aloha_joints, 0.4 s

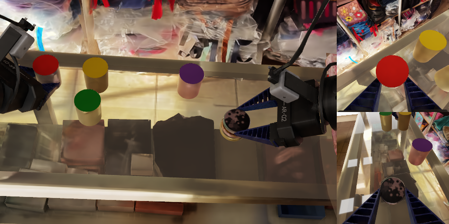R joints -45 -55 41 -111 -88 50 -123, 377 -3 35, 15 80 -58, 98 -19 1, 49. L joints -14 58 7 -85 93 60 140, 480 350 20, 61 -51 -61, -65 -76 0, 41. Camera -1 203 738, 49 -9 -87, -5 -100 8
[-0.241, 1.013, 0.121, -1.487, 1.624, 1.047, 2.449, 0.40, -0.794, -0.958, 0.718, -1.941, -1.538, 0.865, -2.141, 0.47]

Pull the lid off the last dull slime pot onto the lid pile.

[-0.241, 1.009, 0.122, -1.490, 1.628, 1.045, 2.451, 0.00, -0.794, -0.955, 0.721, -1.939, -1.538, 0.865, -2.141, 0.05]
